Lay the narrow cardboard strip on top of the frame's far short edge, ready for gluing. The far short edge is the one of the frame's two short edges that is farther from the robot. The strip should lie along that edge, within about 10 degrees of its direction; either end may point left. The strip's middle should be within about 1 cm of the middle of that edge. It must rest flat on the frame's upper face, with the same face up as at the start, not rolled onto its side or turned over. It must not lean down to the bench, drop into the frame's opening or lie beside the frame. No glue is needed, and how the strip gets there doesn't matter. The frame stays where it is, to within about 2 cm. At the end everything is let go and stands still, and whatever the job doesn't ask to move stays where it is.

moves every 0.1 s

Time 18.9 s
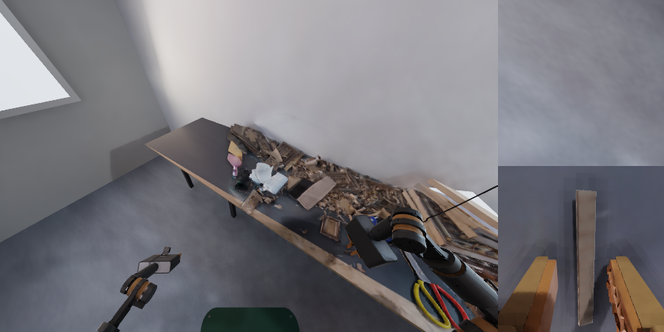C544 R601658293499600500506500400018e645625241 L396718307500585553600500500072e391640194 E500544

R500503500
R501502500
hold
R500501500500500500488
R500501500500500500488
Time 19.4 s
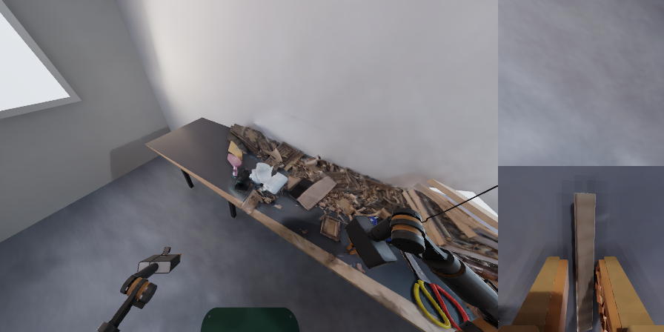C544 R601659293499600500506500400008e645625241 L396718307500585553600500500072e391640194 E500544

hold
hold
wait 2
R500496500
R500491500
R500488500
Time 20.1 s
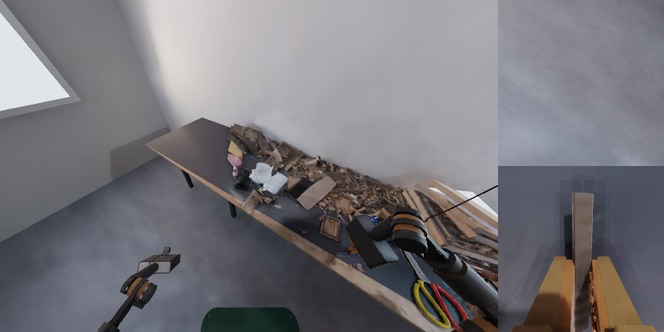C544 R602658293499600500506500400005e645625241 L396718307500585553600500500072e391640194 E500544

R500486501
R499487501
R499493501
hold
hold
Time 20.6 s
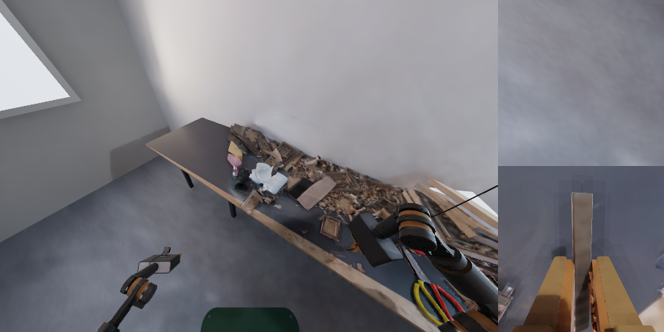C544 R601653293499600500506500400005e643624245 L396718307500585553600500500072e391640194 E500544

hold
R500501508500505500500e496501505
R498502529500514500500e486501517
R495501549501524500500e475500530
R492499559501529500500e467498538
R491499557500528501500e466495538
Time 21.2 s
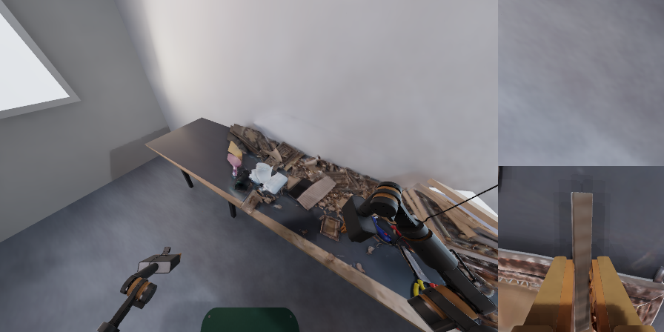C544 R600654314500600500468500405005e634624257 L396718307500585553600500500072e391640194 E500544

R490498547499524501500e470493533
R493498527499514500500e480494521
R496498510500505500500e492498508
R498499502
hold
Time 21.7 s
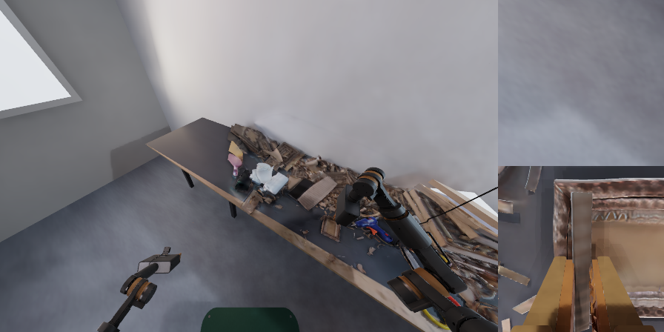C544 R598653324499600500451500413005e626622265 L396718307500585553600500500072e391640194 E500544

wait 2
R501502501
R501503502
R500502501
R500502501
R500502501e493503500
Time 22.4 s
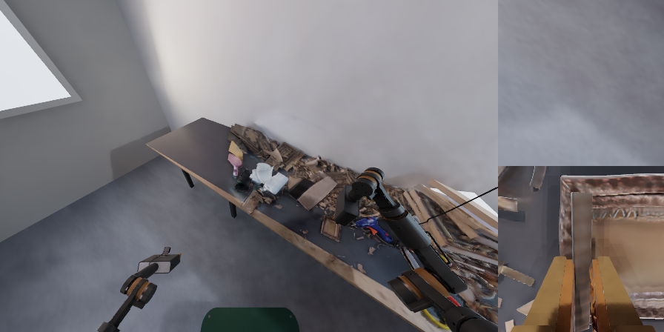C544 R598654325499600500451500413005e626622265 L396718307500585553600500500072e391640194 E500544

R500502501e491504499
R498502501
R500502501
R500502501
R500502501
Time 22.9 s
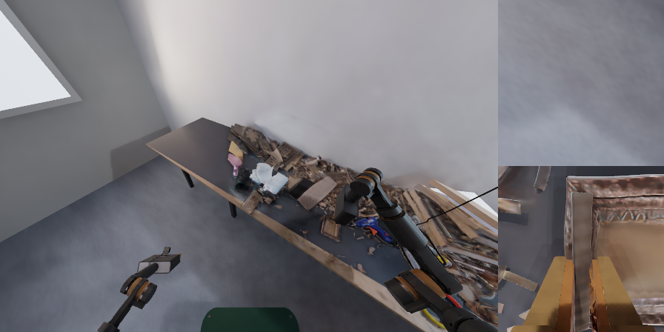C544 R598655326499600500451500413005e624623265 L396718307500585553600500500072e391640194 E500544

hold
R500502500e493504499
R500503500e492504498
R499503500
R500502500
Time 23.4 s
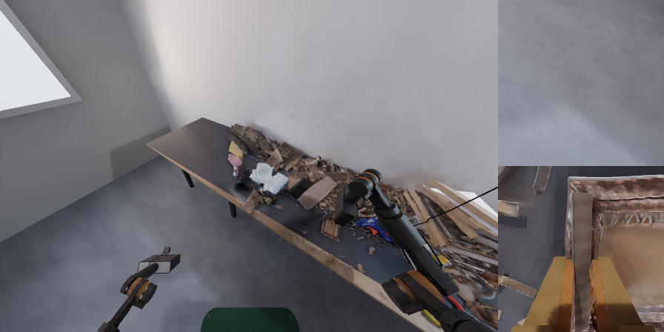C544 R598656326499600500451500413005e622624264 L396718307500585553600500500072e391640194 E500544

hold
hold
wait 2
R500500500500500500511
R500500500500500500511
R500500500500500500505
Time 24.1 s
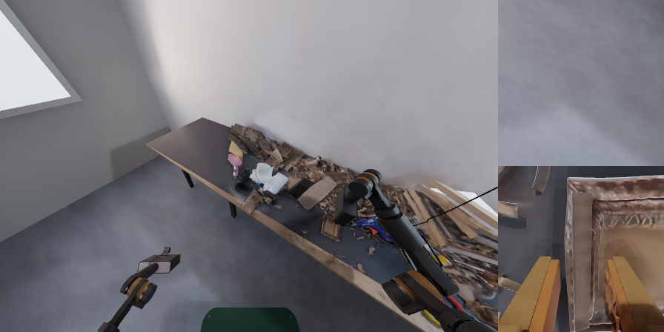C544 R598656326499600500451500413016e622624264 L396718307500585553600500500072e391640194 E500544

hold
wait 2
R500495500
R500490500
R500488500500500500524
R500487499500500500524
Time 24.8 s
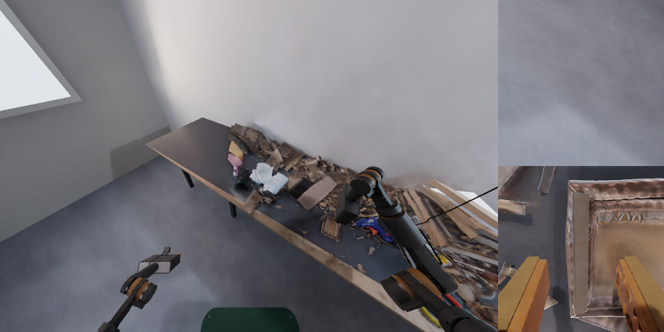C544 R598652325500600500451500413030e622623265 L396718307500585553600500500072e391640194 E500544

R500486498500500500515
R500488498
R500489497500500500516e492501503
R500488495500500500516e491502502
R499487494500500501508
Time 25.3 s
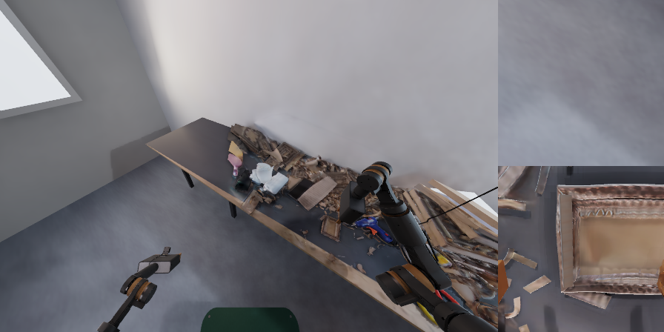C544 R598646323499600499451499413056e620623267 L396718307500585553600500500072e391640194 E500544

R500493498
hold
hold
hold
hold
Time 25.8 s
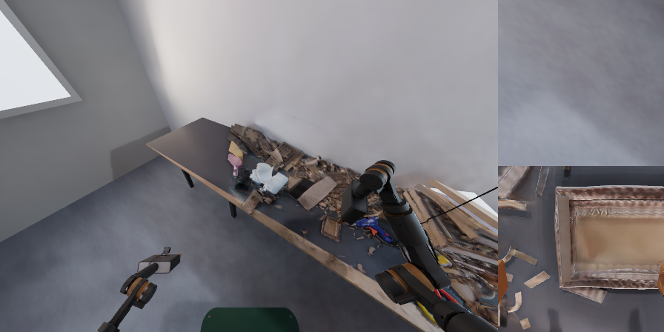C544 R599644323499600499451499413056e619622268 L396718307500585553600500500072e391640194 E500544

hold
hold
hold
hold
hold
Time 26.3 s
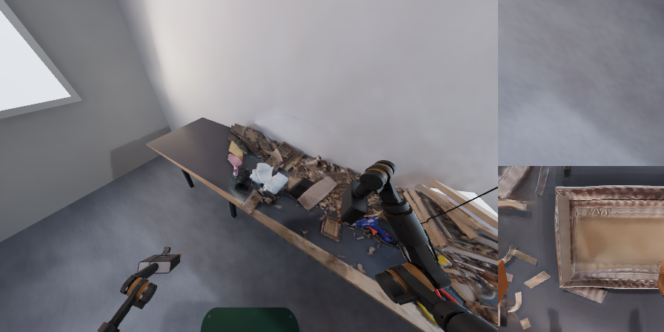C544 R599644323499600499451499413056e619622268 L396718307500585553600500500072e391640194 E500544

hold
hold
hold
hold
hold
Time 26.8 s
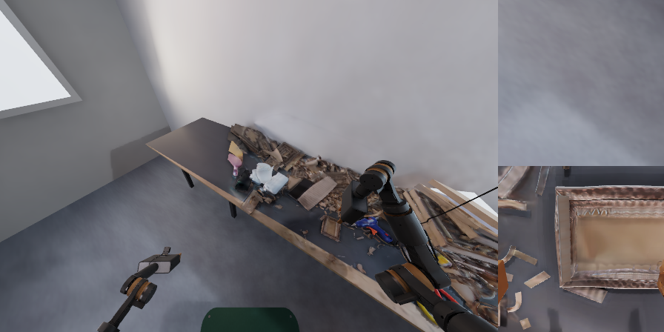C544 R599644323499600499451499413056e619622268 L396718307500585553600500500072e391640194 E500544

done
